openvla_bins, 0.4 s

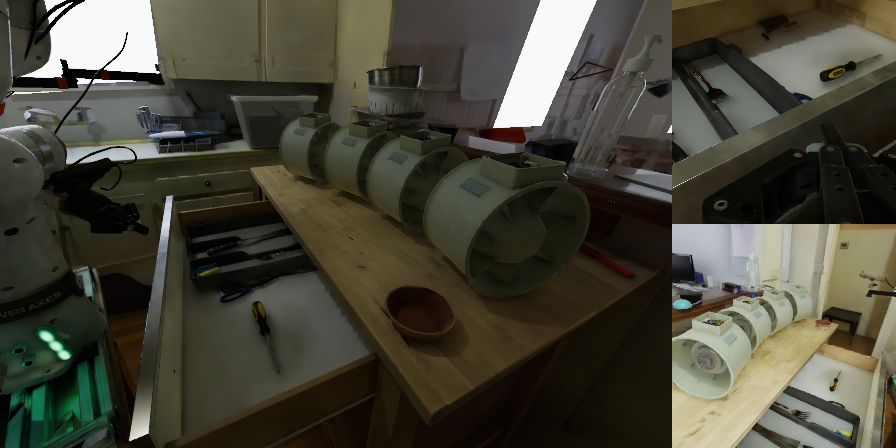R -484 15 686, 89 44 10, -13 46 -88, 0. Camera 321, 3 -89 -45

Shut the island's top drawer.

126 142 140 129 121 125 1
